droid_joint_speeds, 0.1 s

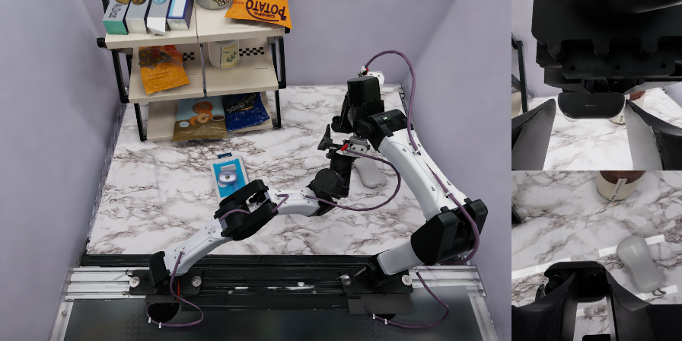R joints 19 85 84 -40 25 18, 396 -232 253, 78 -16 -60, -20 -98 1, 27. L joints -67 145 107 74 -51 31, 375 -209 234, 91 -17 37, -17 -99 -2, 69. Camera -184 54 959, 50 -1 -86, -1 -100 1

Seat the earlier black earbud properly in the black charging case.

[0.00, -0.01, -0.01, -0.01, 0.00, 0.00, 0.79, 0.00, 0.00, 0.00, 0.00, 0.00, 0.00, 0.73]
